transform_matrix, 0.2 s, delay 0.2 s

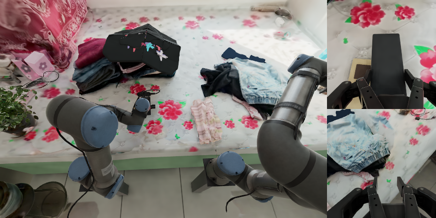R 297 -811 401, 31 -30 -90, -70 -72 0, 43. L 449 80 49, 52 4 -85, 3 -100 -3, 71. Camera -186 -26 992, 55 -2 -84, -4 -100 0
right matrix: 0.646 -0.699 0.306 0.297 -0.633 -0.715 -0.296 -0.811 0.426 -0.002 -0.905 0.401; gripper: 0.043
left matrix: 0.854 0.032 0.519 0.449 0.014 -0.999 0.038 0.080 0.519 -0.025 -0.854 0.049; gripper: 0.071

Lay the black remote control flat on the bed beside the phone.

right matrix: 0.646 -0.699 0.306 0.297 -0.633 -0.715 -0.297 -0.811 0.426 -0.003 -0.905 0.401
left matrix: 0.825 -0.049 0.563 0.394 -0.045 -0.999 -0.022 -0.010 0.564 -0.007 -0.826 0.046; gripper: 0.060
